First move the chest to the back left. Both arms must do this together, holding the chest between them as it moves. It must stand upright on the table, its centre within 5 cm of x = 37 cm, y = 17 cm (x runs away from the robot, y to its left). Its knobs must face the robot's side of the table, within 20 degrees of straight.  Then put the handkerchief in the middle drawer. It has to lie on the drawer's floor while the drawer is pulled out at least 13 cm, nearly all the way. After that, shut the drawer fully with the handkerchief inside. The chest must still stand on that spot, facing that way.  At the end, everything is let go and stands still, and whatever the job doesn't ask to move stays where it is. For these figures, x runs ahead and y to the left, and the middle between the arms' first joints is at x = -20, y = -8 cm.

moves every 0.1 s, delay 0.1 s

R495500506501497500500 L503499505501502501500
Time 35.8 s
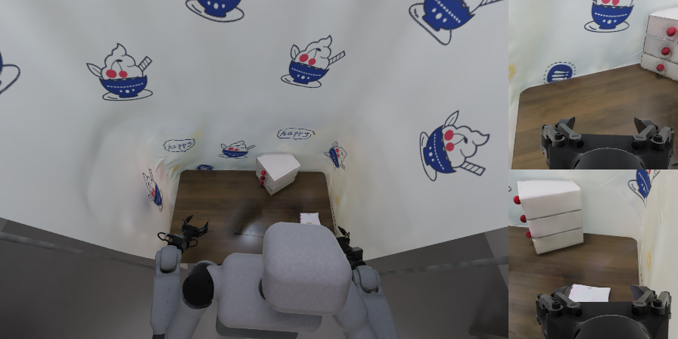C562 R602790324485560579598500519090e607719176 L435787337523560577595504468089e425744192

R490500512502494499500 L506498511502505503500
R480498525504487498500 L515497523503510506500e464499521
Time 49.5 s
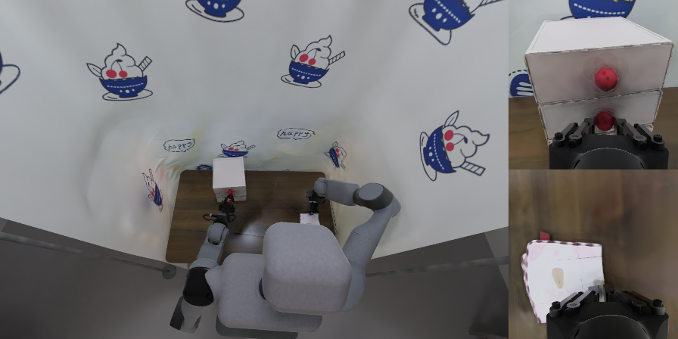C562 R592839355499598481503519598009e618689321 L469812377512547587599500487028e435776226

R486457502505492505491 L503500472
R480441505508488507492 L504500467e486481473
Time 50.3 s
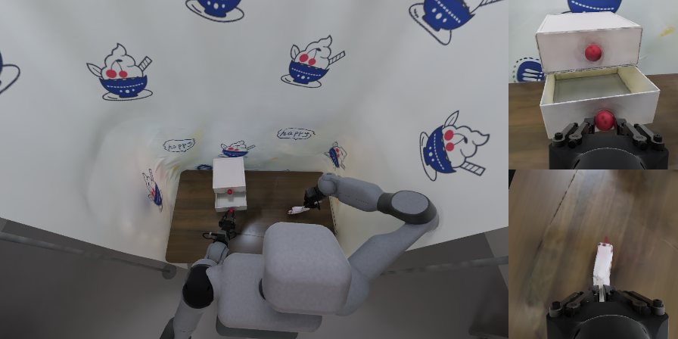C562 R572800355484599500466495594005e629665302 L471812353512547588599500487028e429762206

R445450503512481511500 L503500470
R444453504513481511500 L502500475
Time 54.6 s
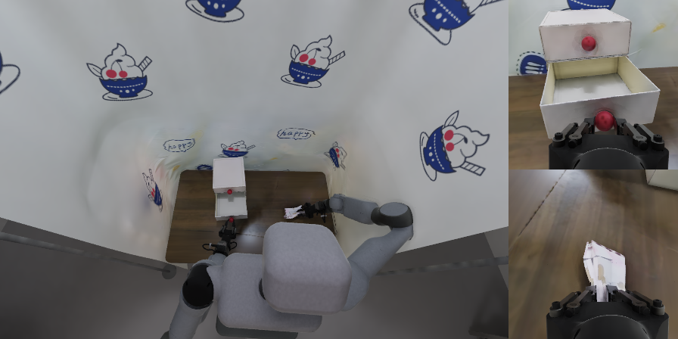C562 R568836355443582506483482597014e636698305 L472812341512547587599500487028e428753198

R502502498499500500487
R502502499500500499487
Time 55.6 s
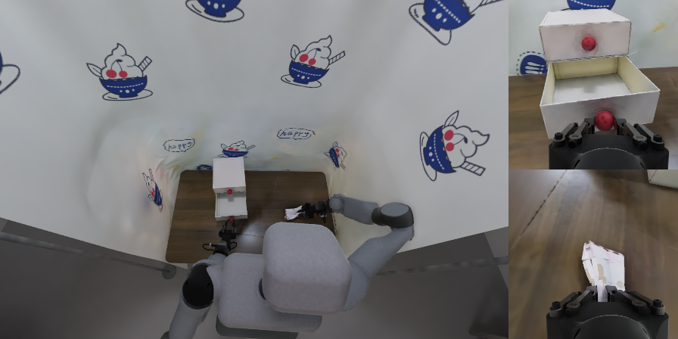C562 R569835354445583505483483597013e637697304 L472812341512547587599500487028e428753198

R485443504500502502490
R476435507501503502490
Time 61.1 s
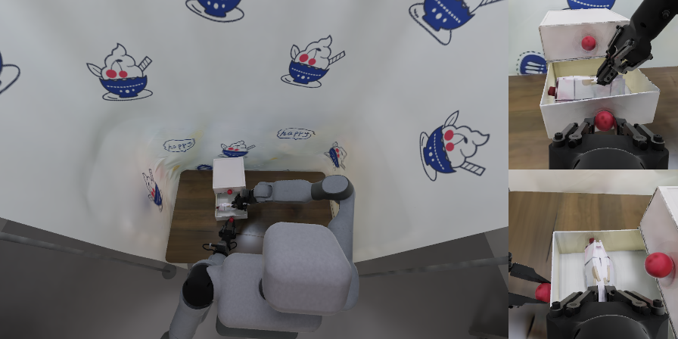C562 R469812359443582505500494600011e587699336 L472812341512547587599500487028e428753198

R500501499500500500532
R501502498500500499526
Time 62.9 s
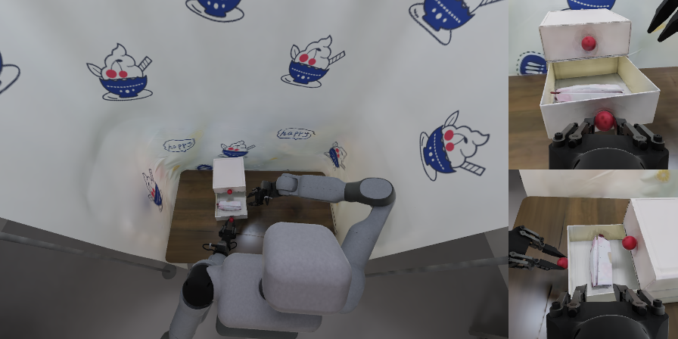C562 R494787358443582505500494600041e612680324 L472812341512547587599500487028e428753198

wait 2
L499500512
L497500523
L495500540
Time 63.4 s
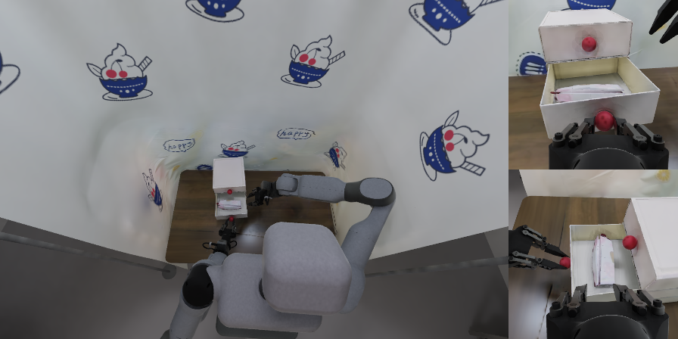C562 R494787358443582505500494600041e612680324 L472812344512547587599500487028e428756200

L494500551
L493500557
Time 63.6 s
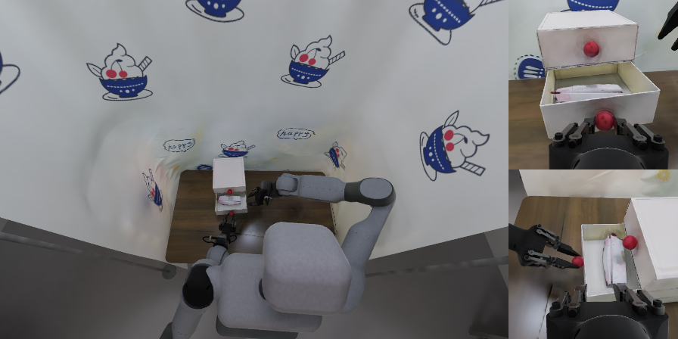C562 R494787358443582505500494600041e612680324 L471812353512548587599500487028e429762207

L493500556
L495500544
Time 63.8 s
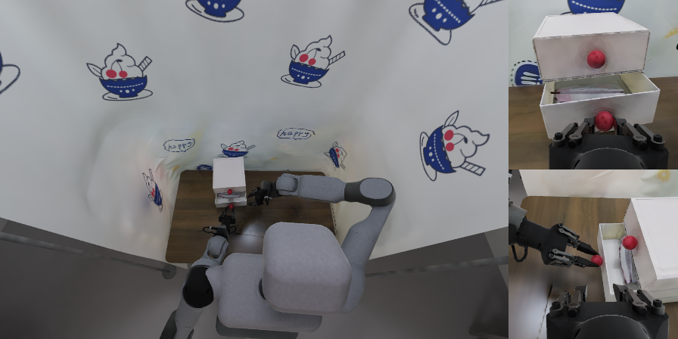C562 R494787358443582505500494600041e612680324 L470812364512547587599500487028e430769216

L496500533
L497501523e492508524
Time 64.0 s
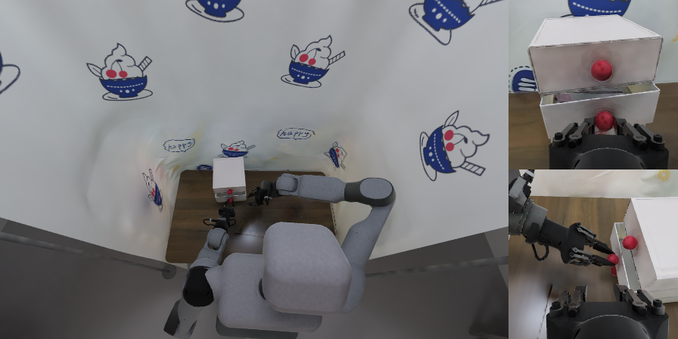C562 R494787358443582505500494600041e612680324 L470812372512547587599500487028e431773224

L498501518e490504520
L499501509500500500514
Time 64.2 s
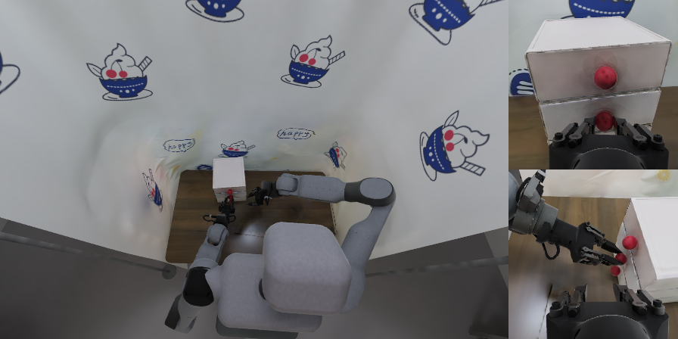C562 R494787358443582505500494600041e612680324 L469812376512547587599500487028e430775228

L500501503500500500512
L501500500500500500510
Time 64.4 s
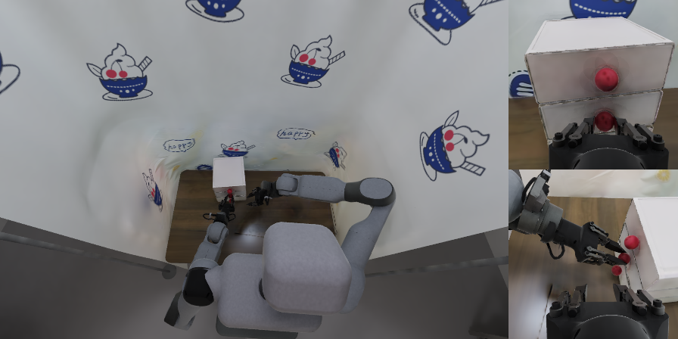C562 R494787358443582505500494600041e612680324 L469812378512547587599500487033e429775230

hold
hold
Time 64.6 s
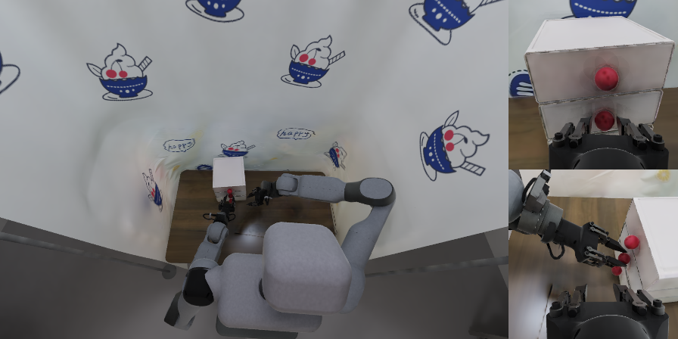C562 R494787358443582505500494600041e612680324 L469812378512547587599500487039e429775230

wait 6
L499496493
L499492485
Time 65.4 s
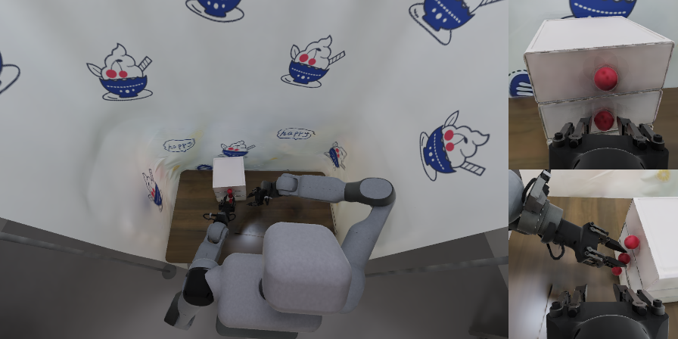C562 R494787358443582505500494600041e612680324 L469812378512547587599500487039e429775229

L496484468500500500507
L491477457500500500507e484471459
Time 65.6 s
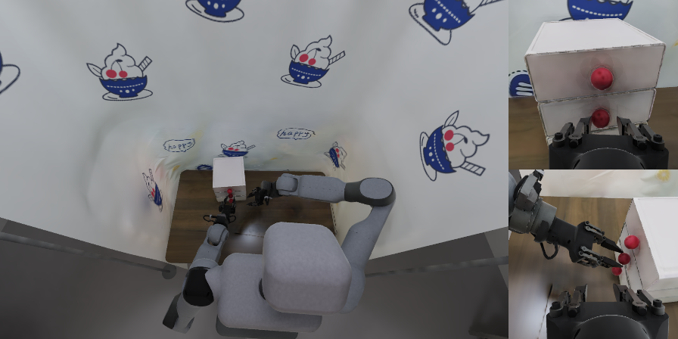C562 R494787358443582505500494600041e612680324 L470810373512547587599500486040e427773226

L492479463500500500506e483473466
L494484475
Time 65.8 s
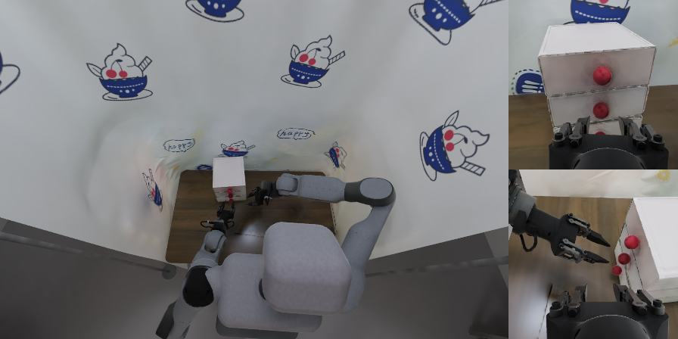C562 R494787358443582505500494600041e612680324 L468806365513548587599499486045e424768219

L495492489
L495497497
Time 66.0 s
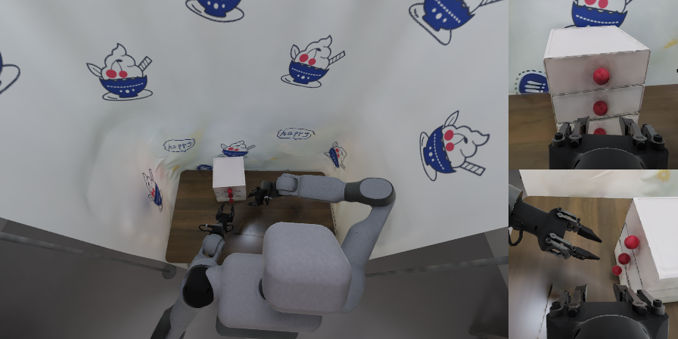C562 R494787358443582505500494600041e612680324 L468803361513547587599499485047e422765215

L495499500
L496500500
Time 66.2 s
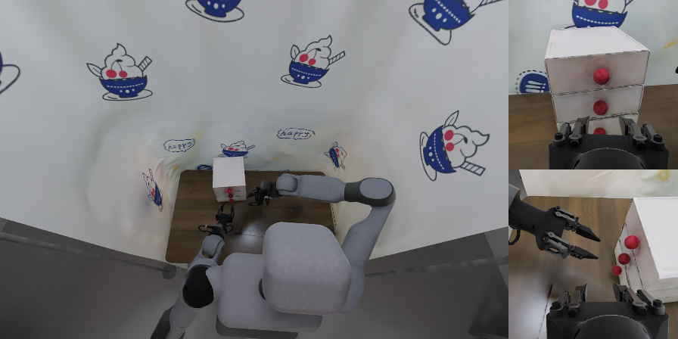C562 R494787358443582505500494600041e612680324 L468803360513547587599499485047e422764214

L496500500
L497500500
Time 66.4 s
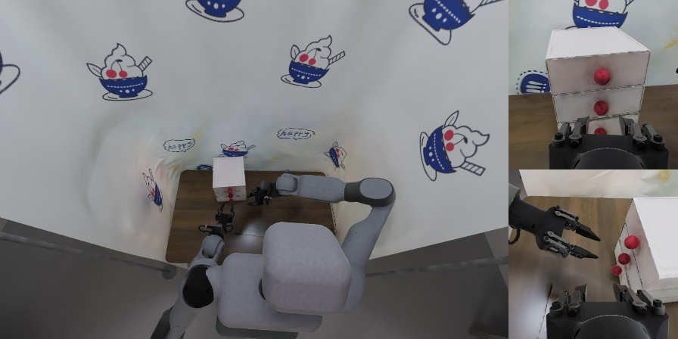C562 R494787358443582505500494600041e612680324 L468803360513547587599500486047e422764214

hold
hold
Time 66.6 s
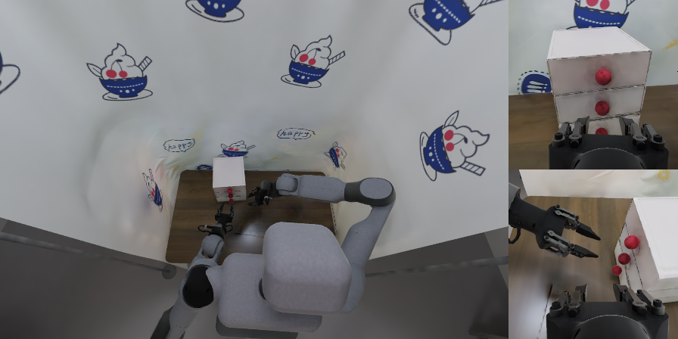C562 R494787358443582505500494600041e612680324 L467803360513547587599500486047e422764214

hold
hold
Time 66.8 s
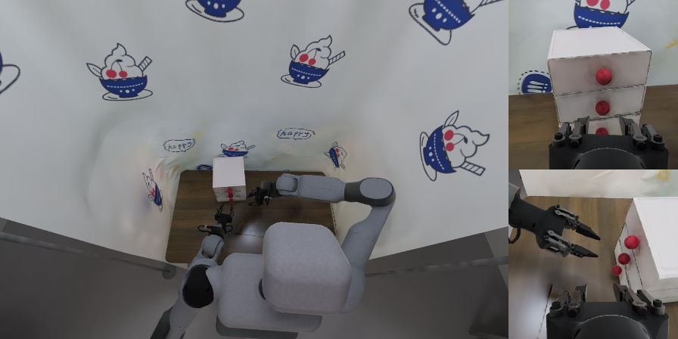C562 R494787358443582505500494600041e612680324 L467803360513547587599500486047e422764214

hold
hold
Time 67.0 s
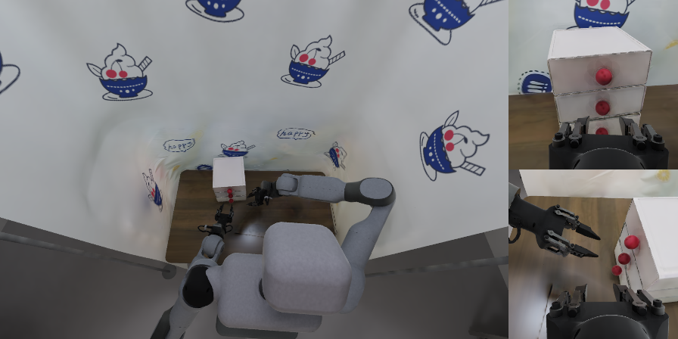C562 R494787358443582505500494600041e612680324 L467803360513547587599500486047e422764214

hold
hold
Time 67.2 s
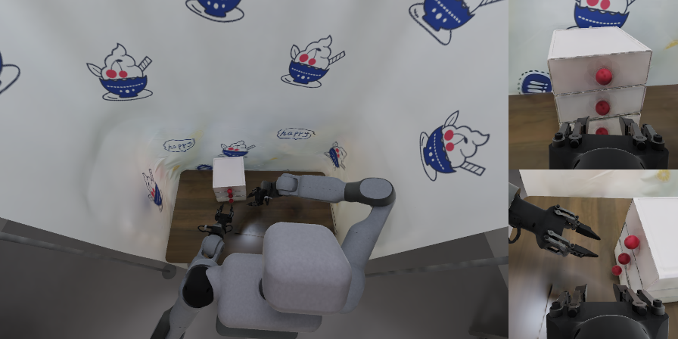C562 R494787358443582505500494600041e612680324 L467803360512547587599500486047e422764214

hold
hold
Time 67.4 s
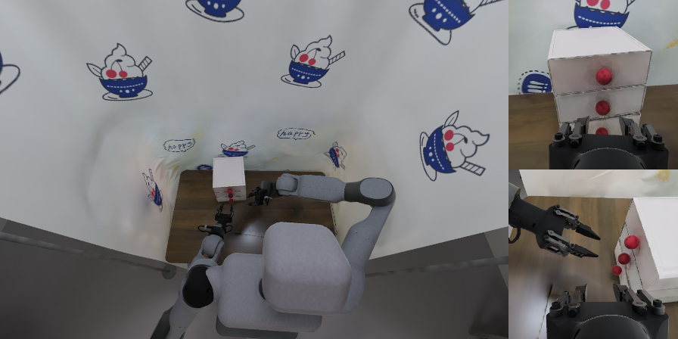C562 R494787358443582505500494600041e612680324 L467803360512547587599500486047e422764214

hold
hold
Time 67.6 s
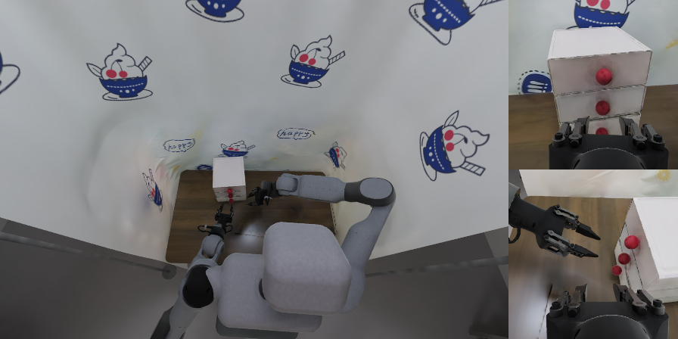C562 R494787358443582505500494600041e612680324 L467803360512547587599500486047e422764214

hold
hold
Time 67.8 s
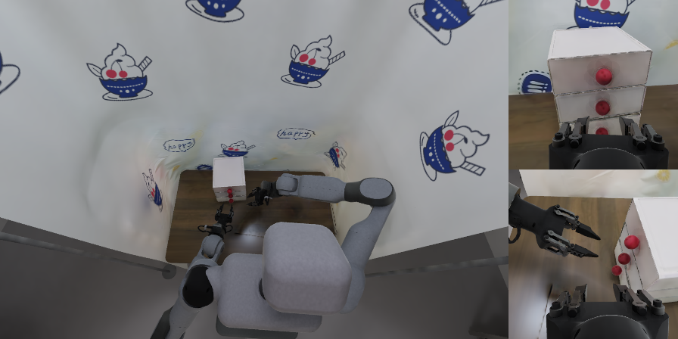C562 R494787358443582505500494600041e612680324 L467803360512547587599500486047e422764214

done
